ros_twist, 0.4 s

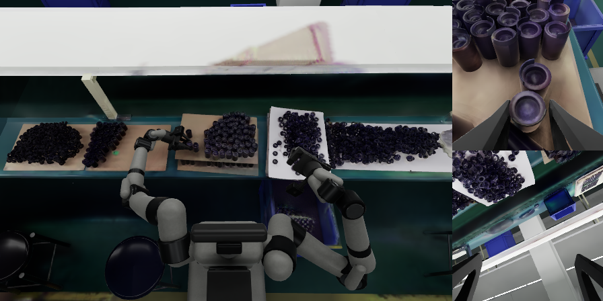R 275 -266 422, 79 -3 -61, 34 85 40, 89. L 516 180 99, -9 -84 -53, -99 11 0, 36. Camera -117 17 1197, 48 -2 -88, -2 -100 1

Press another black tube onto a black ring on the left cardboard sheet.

right_twist: {linear: {x: 0.000, y: 0.000, z: 0.000}, angular: {x: 0.00, y: 0.00, z: 0.00}}
right_gripper: {position: 0.089}
left_twist: {linear: {x: 0.002, y: -0.003, z: -0.001}, angular: {x: -0.01, y: -0.01, z: 0.01}}
left_gripper: {position: 0.000}
